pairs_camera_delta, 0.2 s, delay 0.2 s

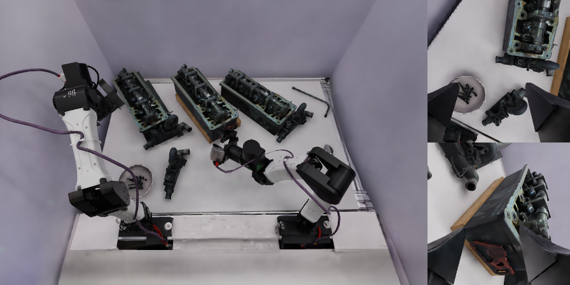R 12 -16 949, -82 -43 38, 23 -85 -47, 70. L -365 -97 807, -26 -8 96, 75 -65 14, 86. Camera 963, -1 -49 -87

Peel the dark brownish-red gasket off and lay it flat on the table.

R: position x=+51 y=-5 z=+28 rotation rx=+11.6 ry=+10.7 rz=+3.4 grip=+1 | L: position x=+0 y=+0 z=+0 rotation rx=+0.0 ry=+0.0 rz=+0.1
